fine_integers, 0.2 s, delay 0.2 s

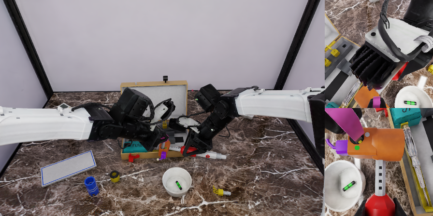R 296 -76 84, -9 58 -81, 96 -16 -22, 30. L 297 -2 146, 38 -63 -67, -81 -58 9, 7. Camera -169 -1 663, 76 0 -65, 0 -100 -1
29581,-7611,8443,-20101,-15939,-4089,2986,29716,-220,14599,22709,-11138,9355,740

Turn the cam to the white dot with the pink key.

29672,-7391,8561,-19992,-15885,-4283,1738,29991,248,15037,25713,-7483,10908,100
